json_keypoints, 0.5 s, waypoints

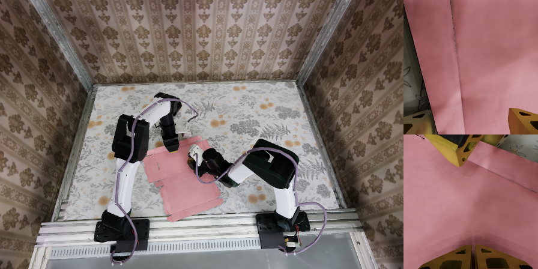R 277 45 14, 51 67 -53, 79 -61 -1, 0. L 344 127 25, -34 -6 -94, -91 -25 34, 48. Camera -146 25 935, 52 -3 -86, -5 -100 1
{"right": {"points": [215.1, -36.1, 77.7, 268.9, 50.9, 14.2, 284.7, 38.6, 13.9]}, "left": {"points": [384.9, 134.4, 137.2, 313.3, 119.0, 36.2, 375.3, 135.8, 12.8]}}

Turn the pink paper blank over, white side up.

{"right": {"points": [212.5, -42.6, 66.1, 265.0, 38.1, -6.2, 280.5, 25.5, -6.3]}, "left": {"points": [378.9, 132.7, 150.0, 307.9, 115.1, 49.1, 369.0, 131.8, 25.8]}}
